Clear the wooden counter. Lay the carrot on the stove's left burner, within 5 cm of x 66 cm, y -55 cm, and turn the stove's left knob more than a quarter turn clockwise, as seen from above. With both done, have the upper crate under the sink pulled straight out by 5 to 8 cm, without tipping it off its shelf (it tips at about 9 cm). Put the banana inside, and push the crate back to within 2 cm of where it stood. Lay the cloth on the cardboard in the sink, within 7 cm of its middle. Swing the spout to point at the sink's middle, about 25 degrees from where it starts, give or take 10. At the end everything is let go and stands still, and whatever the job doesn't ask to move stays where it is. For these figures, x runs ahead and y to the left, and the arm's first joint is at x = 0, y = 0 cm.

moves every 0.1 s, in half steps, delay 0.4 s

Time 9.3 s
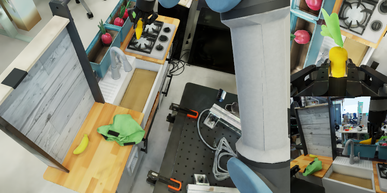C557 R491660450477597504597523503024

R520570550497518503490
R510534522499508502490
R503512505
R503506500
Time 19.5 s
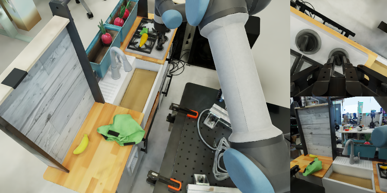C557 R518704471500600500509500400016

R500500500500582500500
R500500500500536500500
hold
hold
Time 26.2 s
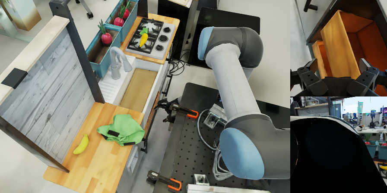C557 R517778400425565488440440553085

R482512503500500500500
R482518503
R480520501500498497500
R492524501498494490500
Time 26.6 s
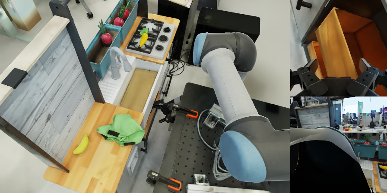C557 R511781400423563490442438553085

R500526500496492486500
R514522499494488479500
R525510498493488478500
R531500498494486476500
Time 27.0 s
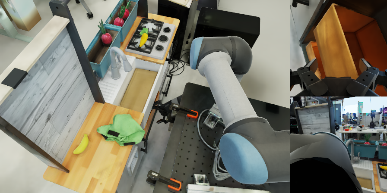C557 R508784400424564489441439553085

R531496501494488479500
R530492499494488479500
R534490498494488479500
R528490498496488480500
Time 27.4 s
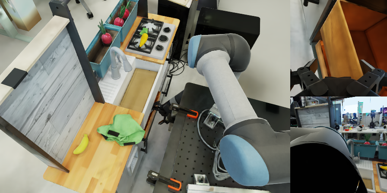C557 R511787399433572481431449551085

R530490499496488480500
R530490499494488479500
R534488498493488478500
R527490500495490482500
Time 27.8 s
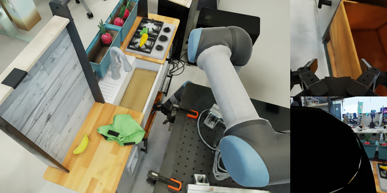C557 R517787398444579474422460548085

R527488500496488480500
R528488501494488479500
R534484501494486476500
R524488503496490483500
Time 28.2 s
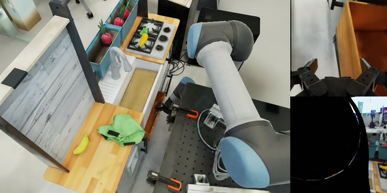C557 R522786397456584467414472543085

R523488504498490485500
R524488503496490483500
R526488504496490483500
R517490505499494492500
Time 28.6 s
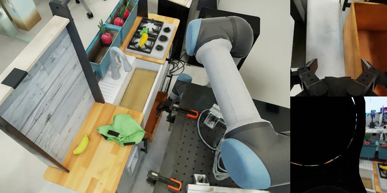C557 R528784395470587460409485538085

R510494506
R509456526503496505500
R510420546505490512500
R513384564505486518500
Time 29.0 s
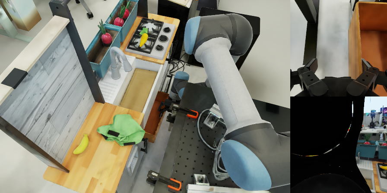C557 R532784394480588456406495533085

R516380564506484521500
R516374564506486521500
R514374560506484524500
R504372544510482519500
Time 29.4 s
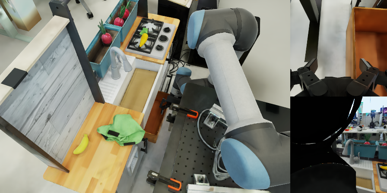C557 R534776398478588457405491529085

R495372530517478515500
R482374505526474507500
R473378495530472502500
R465380480534470498500
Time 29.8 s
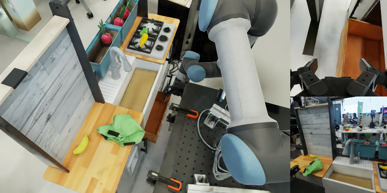C557 R537755408471585457404478519085

R461380474534470498500
R458378469535470499500
R458378469535470499500
R457378470535470499500
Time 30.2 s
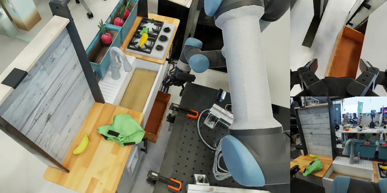C557 R534733408474590464404472501085

R458380469534470498500
R458380469534470498500
R457378467534470498500
R460384470534470498500
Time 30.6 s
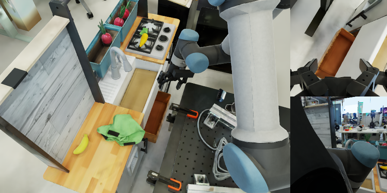C557 R526713402480596480406475478085

R461390471533472499500
R475432483521482500500
R487466494510492501500
R499494502
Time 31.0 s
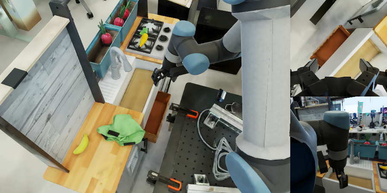C557 R519692396483599496412483456085

R499496502
R499496502
R500496503
R500496503
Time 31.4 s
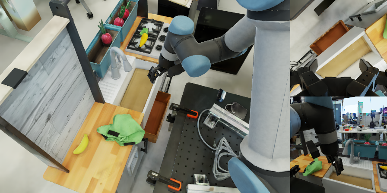C557 R515682393483598505417489446085

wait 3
R496500499
R487500497502490501500
R470504492503480500500
R454508486506466502500
R436512479507456501500
R424516471510446504500
R411518462511438502500
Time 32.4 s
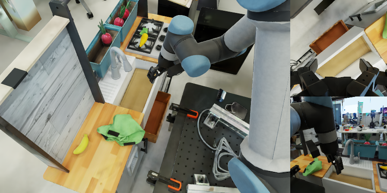C557 R514681392483598506418489443085

R403520452513430503500
R396522446514424505500
R390524438516420506500
R386526427516416506500
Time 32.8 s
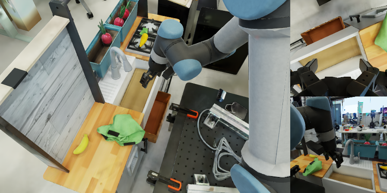C557 R503683389480598506437492422085

R386526418519414506500
R388528410519414506500
R393528404520414507500
R397528399519416509500
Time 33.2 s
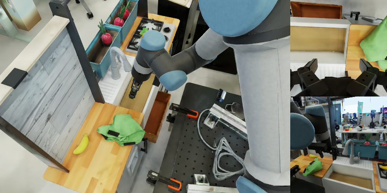C557 R484686379475597505480500402085

R404528397519418509500
R411528395519422509500
R421528396519426509500
R431526400517432507500
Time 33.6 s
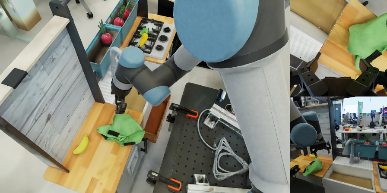C557 R465690364469595502532512406085

R442524409515440508500
R451520420513450506500
R463518433510458506500
R474516448507470504500
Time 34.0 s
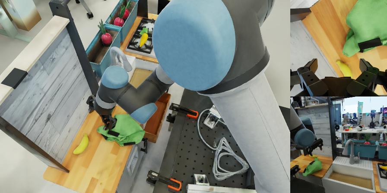C557 R449694346464593497571525434085

R484512467505480504500
R493508483502492501500
R498506493
R501506496
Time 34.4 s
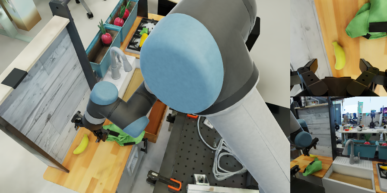C557 R440696332462592494586533460085

R500506497
R501506498
R501504498
hold
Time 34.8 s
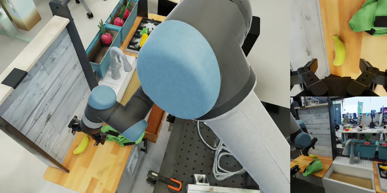C557 R439697329461592493587535466085

hold
R496512499500498500461
R490522499500496500461
R486532498500496500461
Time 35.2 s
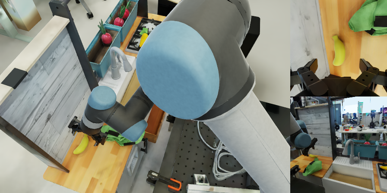C557 R439698329461592493588534466085

R486530498500496500477
R486532498500496500493
R486530498
R484530497500496500500
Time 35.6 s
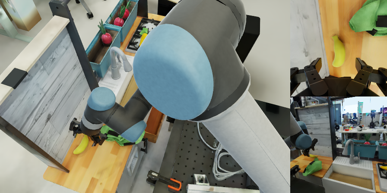C557 R438700329461592492588534467061

R489522498
R491516498
R496512499
R496508499500500500460
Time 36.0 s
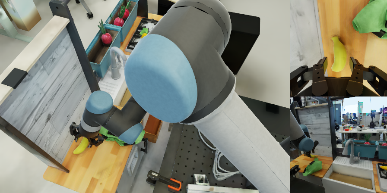C557 R436706329462592491589534469046

R499504502500500500460
R499500502500500500460
R499500502500500500469
R500500500500500500474
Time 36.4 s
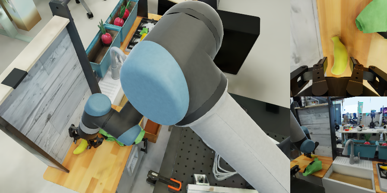C557 R434708328462592491589534470046

R500502500500500500475
R500502500500500500475
hold
hold
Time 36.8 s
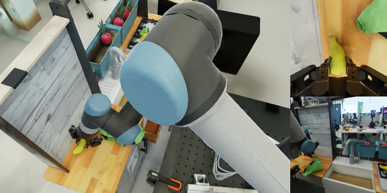C557 R434709328462592491589534470025

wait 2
R506472502
R512442505
R534412519494516498490
R553402531488532495490
R575406545484544494490
R583412548486544495490
R589418554486544495490
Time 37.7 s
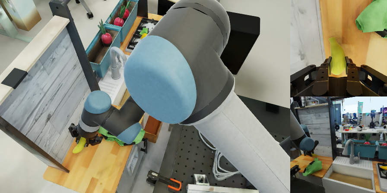C557 R435703329462592491589534469025

R589418554486544495490
R590418555484544494490
R590420552484544494490
R590418552484544494490
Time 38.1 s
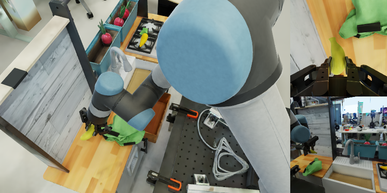C557 R448688336463593492580527446025

R591418551486544495490
R558446534491528498490
R527474515496512499490
R500496500
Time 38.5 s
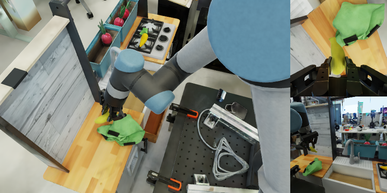C557 R465675345465593492563517424025

R500494500
R499494502
R499494502
R499496502
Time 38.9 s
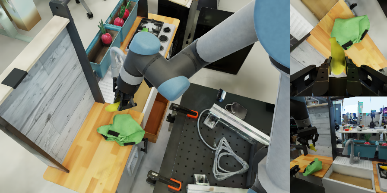C557 R474667350466594492550511414025

hold
hold
hold
R506504524498506499490
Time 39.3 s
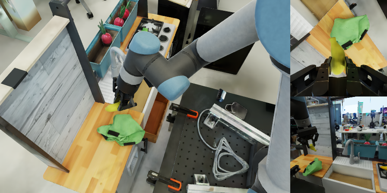C557 R474667350466594492551511414025

R528518583495520496490
R566540667489540491490
R615562739482560487490
R591548673485544490490
R624556683482550490490
R664566695478556492490
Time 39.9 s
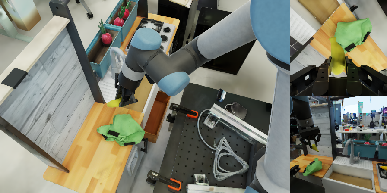C557 R477668359467594493544509411025

R649560676483550493490
R661560650481548494490
R671560629481548494490
R656552616483542495490
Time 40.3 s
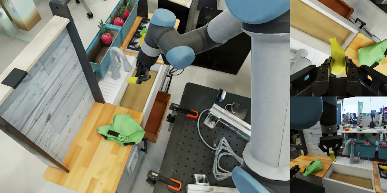C557 R496677394471595494515498401025

R624542574487532497490
R579530543491520498490
R569526537493518499490
R520512507
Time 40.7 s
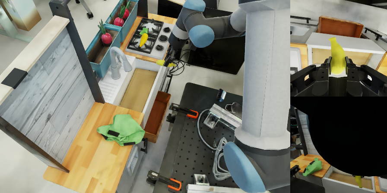C557 R527687423472596492482486403025

R503506497
R500506497
R500506497
R500504497
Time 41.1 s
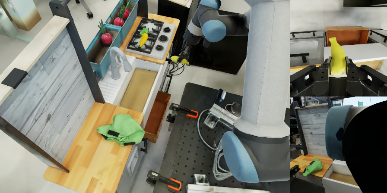C557 R541691432471595491470482406025

hold
hold
R497518500
R492560503497500503490
R482620503495500506490
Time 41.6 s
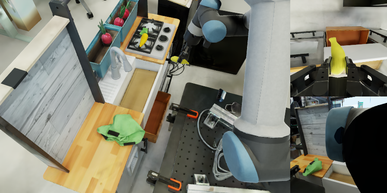C557 R541692432471595490470482406025

R471676496492500509490
R466716481491502511490
R465736461489502512490
R466736441489502512490
R470712428491502511490
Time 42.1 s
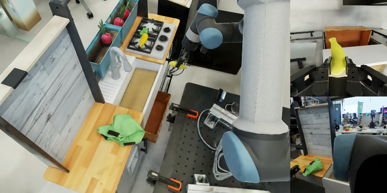C557 R539705432469594488470479407025

R477670429492502509490
R484608449495502506490
R491548476
R497510495
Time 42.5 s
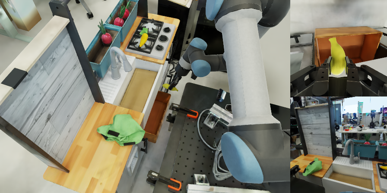C557 R534746424463591483471471409025

R499500502
hold
hold
hold
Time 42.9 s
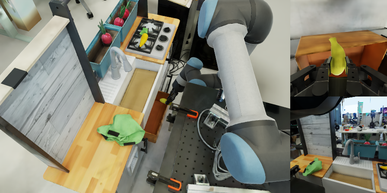C557 R531764416460589481471467410025

hold
R487498499505500504490
R474496499509502508490
R464496495512504511490
R464496495512504511490
R466496494512504511490
R478498494508502507490
R478506494506502505490
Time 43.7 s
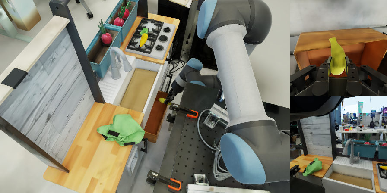C557 R529764416457589484471470409025

R476512497506502505490
R467514498506504508490
R469514499506504508490
R469514499506502508490
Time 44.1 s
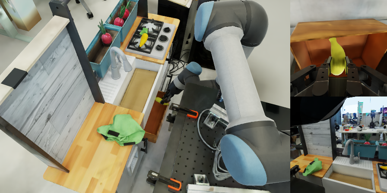C557 R523763416452587491471474408025

R467514501509502508490
R467514501508502509490
R477522501506502505490
R487528502
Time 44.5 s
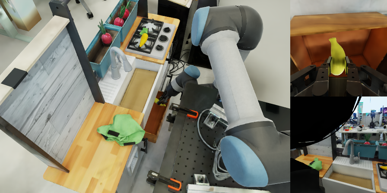C557 R518765416448585496470477407025

R495534503503500497490
R497534503
R497536503
R497534503501500498490
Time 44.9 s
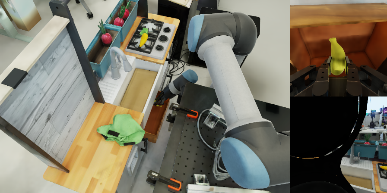C557 R514768417444583500470480407025

R495534503503500497490
R496532502
R496534505502498494490
R497534503504498493490
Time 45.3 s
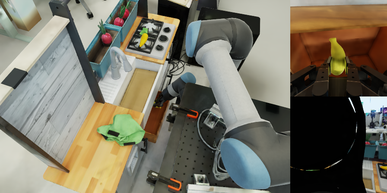C557 R513774418445583501470481406025

R496536505504498490490
R496536505504500490490
R496536505502500489490
R496534505502500489490
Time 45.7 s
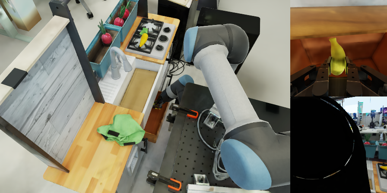C557 R512780419447585502470484406025

R496534505501498490490
R489532504501498496490
R485530502502500501490
R480528501
